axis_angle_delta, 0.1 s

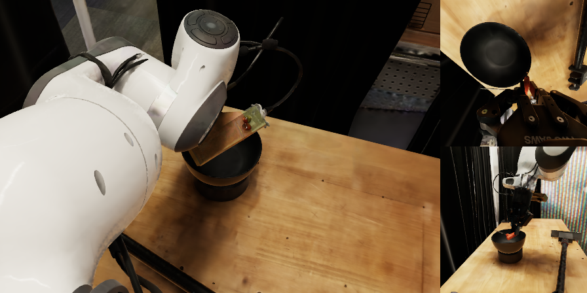R 526 128 172, 17 25 -95, -86 51 -2, 14. Camera 62 -139 834, 56 23 -79, 38 -92 0

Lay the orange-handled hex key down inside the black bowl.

position: 0.9 -3.0 -1.1; rotation: -0.11 0.48 -0.87 3.7; gripper: 0.0
